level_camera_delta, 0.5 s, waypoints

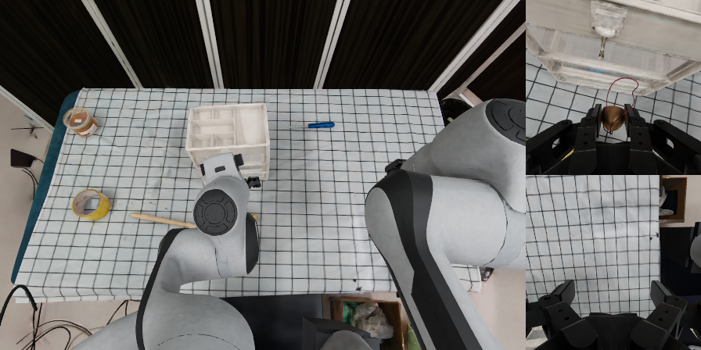R 259 568 153, -1 100 -1, -9 -1 -100, 85. L -62 719 260, 2 88 47, 96 -14 22, 26. Camera 885, 1 93 37, 100 -1 0

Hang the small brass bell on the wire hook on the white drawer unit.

L480510495498499504474
